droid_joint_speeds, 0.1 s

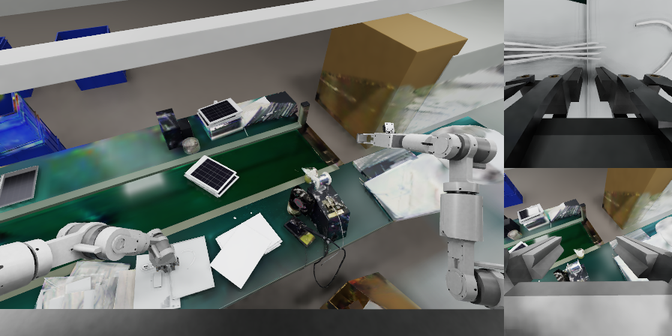R joints 114 -83 -62 -96 11 72 -6, 754 -439 548, 76 1 -65, -1 -100 -3, 74. L joints 44 102 -109 20 42 29 -68, 442 368 39, 0 10 -99, 31 -95 -10, 19. Torso joints 337. Base. Camera 106 0 1162, 63 0 -77, 0 -100 0

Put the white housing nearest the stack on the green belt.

[0.00, 0.00, 0.00, 0.00, 0.00, 0.00, 0.00, 0.00, 0.00, 0.00, 0.01, 0.00, -0.01, -0.01, -0.02, 0.87, 0.000, 0.000, 0.000, 0.00]
